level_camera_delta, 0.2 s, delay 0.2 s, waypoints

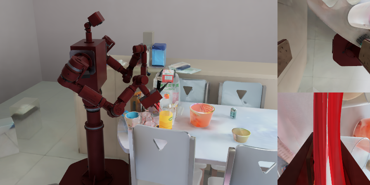R 141 785 1816, 55 81 19, 82 -57 8, 11. L 45 725 2252, 1 100 -2, -11 -2 -99, 74. Camera 897, 0 34 94, 100 0 0

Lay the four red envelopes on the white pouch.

R500511500499500499489 L500500500500500500500
